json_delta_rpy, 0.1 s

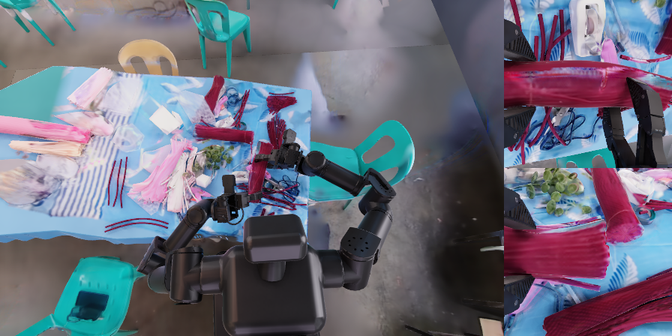R 493 -27 97, 28 47 -84, -26 -80 -54, 58. L 336 24 107, 39 -45 -80, -18 -89 42, 57. Camera -11 46 1232, 39 -2 -92, -7 -100 -1

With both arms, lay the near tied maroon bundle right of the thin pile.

{"right": {"position": {"x": 8.3, "y": -12.1, "z": -0.5}, "rotation": {"roll": 0.0, "pitch": -0.4, "yaw": 0.1}, "grip": 0.17}, "left": {"position": {"x": 7.6, "y": -12.6, "z": -0.6}, "grip": 0.15}}
